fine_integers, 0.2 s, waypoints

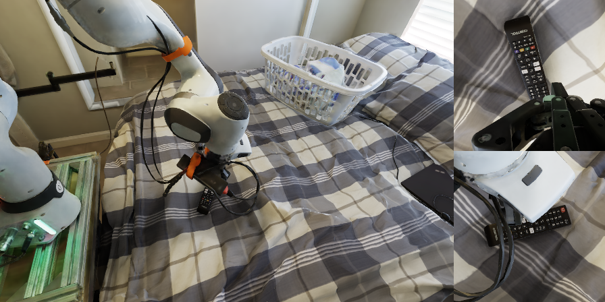R 453 -36 192, -11 29 -95, -65 70 29, 0. Camera 340 -493 779, 26 66 -71, 94 -33 3
45254,-3643,19212,11075,-28960,-4947,0

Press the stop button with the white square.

47145,-4469,16849,12736,-28541,-5429,12
